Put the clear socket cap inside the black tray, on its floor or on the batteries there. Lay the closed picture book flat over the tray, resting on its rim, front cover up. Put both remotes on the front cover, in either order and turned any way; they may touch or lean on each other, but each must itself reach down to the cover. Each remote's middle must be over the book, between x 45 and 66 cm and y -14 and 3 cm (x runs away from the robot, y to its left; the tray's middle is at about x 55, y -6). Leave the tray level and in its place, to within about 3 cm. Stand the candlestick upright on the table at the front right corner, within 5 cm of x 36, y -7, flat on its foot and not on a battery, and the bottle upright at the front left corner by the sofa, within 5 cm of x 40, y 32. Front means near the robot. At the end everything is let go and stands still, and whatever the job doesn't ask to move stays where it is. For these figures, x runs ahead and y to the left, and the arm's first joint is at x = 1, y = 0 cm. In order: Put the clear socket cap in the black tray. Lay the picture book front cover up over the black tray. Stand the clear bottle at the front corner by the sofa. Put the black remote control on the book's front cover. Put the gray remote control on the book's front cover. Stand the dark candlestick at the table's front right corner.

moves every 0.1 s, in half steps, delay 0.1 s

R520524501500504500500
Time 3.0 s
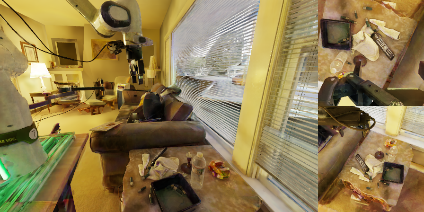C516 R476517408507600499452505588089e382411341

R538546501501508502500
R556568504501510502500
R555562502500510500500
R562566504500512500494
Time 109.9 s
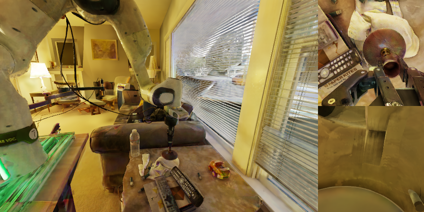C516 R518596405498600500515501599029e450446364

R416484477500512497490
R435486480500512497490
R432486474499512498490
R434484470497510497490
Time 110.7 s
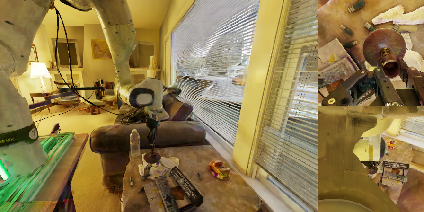C516 R494595398498600500516500599029e442436363

R444488442499512496490
R458488455499510496490
R465486448500510497490
R473486439500510497490
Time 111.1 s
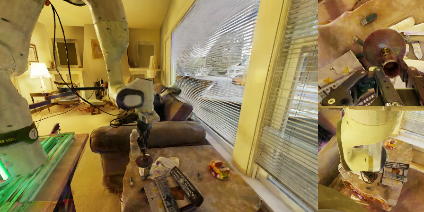C516 R484595390498600500518500598029e439432361

R475488423499510496490
R486490435499508496490
R493490429499504496490
R502490424
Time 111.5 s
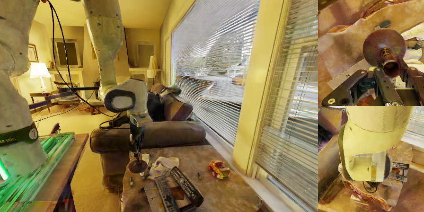C516 R478595381498600500521501598029e437430358

R507492411500504497490
R512492426
R518494423
R521494421
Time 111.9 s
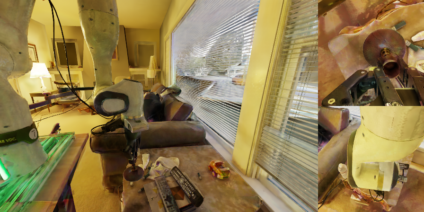C516 R475595369498600500522501598029e437429352

R524494410
R525494425
R526508424
R525524425
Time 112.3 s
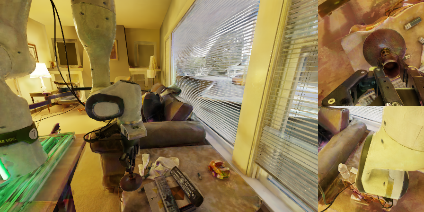C516 R475596358498600500522501597029e439429346

R524538418499504496490
R524566434
R524590452
R526604472
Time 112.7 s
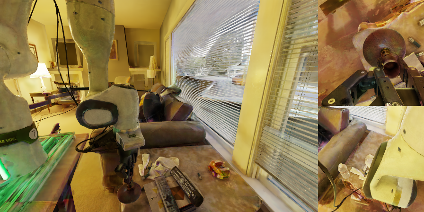C516 R475599348499600500524500597029e442432342

R530594482
R533590487
R536582487
R536572487
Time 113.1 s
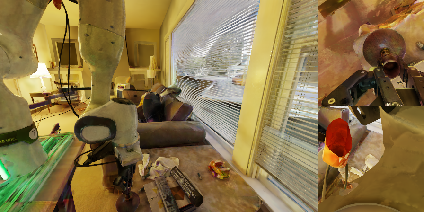C516 R474610347498600501524499597029e452441343

R536566487
R533558487
R532550488
R532544488
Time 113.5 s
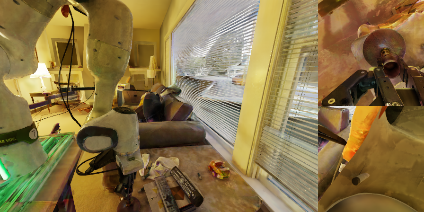C516 R475617347498600501524499597029e457448344

R531540486
R531538486
R529538488
R529534488
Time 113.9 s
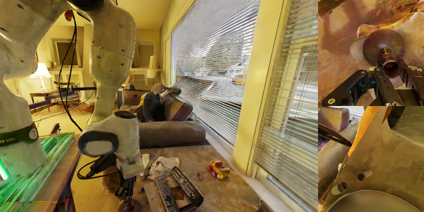C516 R475620347498600501524499597029e459451344

R529530488
R528524486
R528520486
R528518486
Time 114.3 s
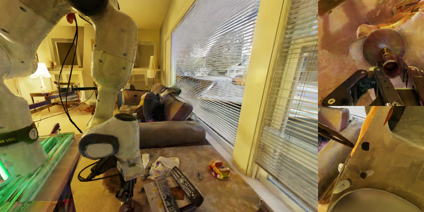C516 R475622347498600501523499597029e460453344

R526518488
R523516490
R514514495
R507508499
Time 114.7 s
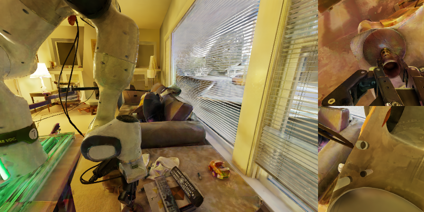C516 R478623345500600500523500597029e461455345

hold
hold
R497496500
R497496500
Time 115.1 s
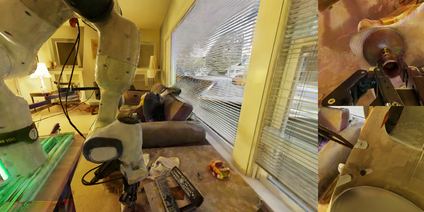C516 R479624345500600499524501597029e461456346

R497496500
R497496500
R497496500
R497496500
R497496500
R497496500
R497496500
R497496500
R497496500
R497496500
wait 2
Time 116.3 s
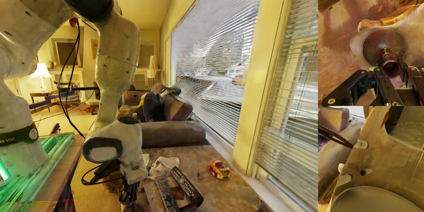C516 R478624345500600499524501597029e461456346

hold
hold
hold
hold
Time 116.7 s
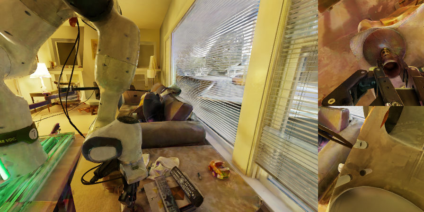C516 R478624345500600499524501597029e461456346

hold
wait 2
R500502500500500500532
R500502500500500500532
R500502500500500500532
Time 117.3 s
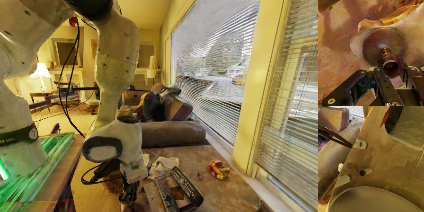C516 R478624345500600499524501597033e461456346

R500502500501500502523
R499502498501500502513
hold
hold
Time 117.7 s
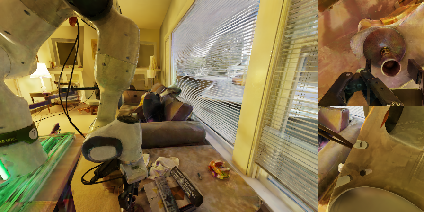C516 R479624345500600499525501597060e461455345

R498502504
R498502504
R498502504
hold
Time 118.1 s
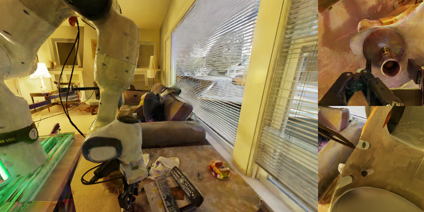C516 R479624345500600500525500597060e461455345

hold
hold
R502456499
R502408499
R506364500
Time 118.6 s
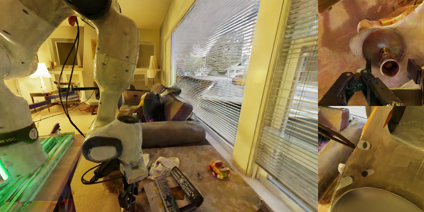C516 R479623345499600500524500597060e459453344

R506332500
R504318502
R501316502
R494364500
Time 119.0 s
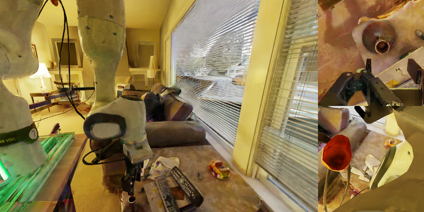C516 R482603346499600500524500597060e447436340

R490414498
R487460498
R489490502
R493500504
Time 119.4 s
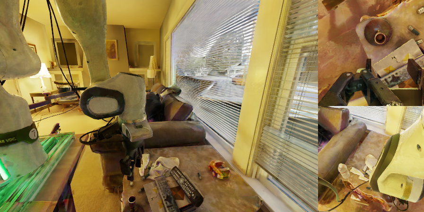C516 R482589345500600500525500597060e433424337

R497502503
hold
hold
hold
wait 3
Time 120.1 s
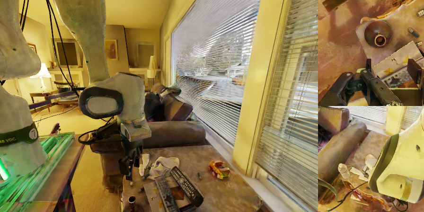C516 R481589346499600500524500597060e433424337

hold
hold
hold
hold
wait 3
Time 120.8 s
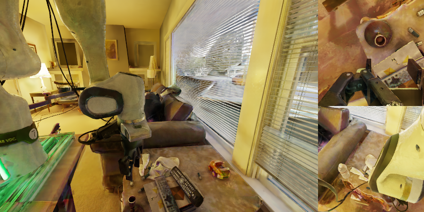C516 R481589346499600500524500597060e433424337

done
